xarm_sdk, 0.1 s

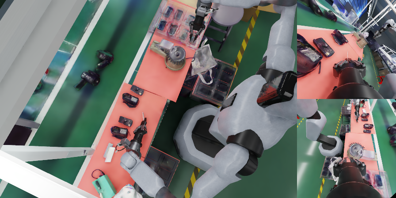R 390 -345 183, -9 46 -88, 98 17 0, 17. L 434 180 19, 13 -88 -46, -59 -44 68, 5. Camera 325 340 1365, 11 -20 -97, -89 -46 0
right.set_servo_cartesian([390.1, -345.3, 182.5, -179.8, -28.0, 99.9])
right.set_gripper_position(165)
left.set_servo_cartesian([434.2, 180.3, 18.7, 123.9, -35.3, -13.0])
left.set_gripper_position(46)

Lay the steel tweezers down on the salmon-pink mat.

right.set_servo_cartesian([390.2, -345.5, 182.6, -179.8, -28.0, 99.9])
right.set_gripper_position(167)
left.set_servo_cartesian([433.9, 180.4, 17.9, 123.7, -34.8, -12.9])
left.set_gripper_position(151)
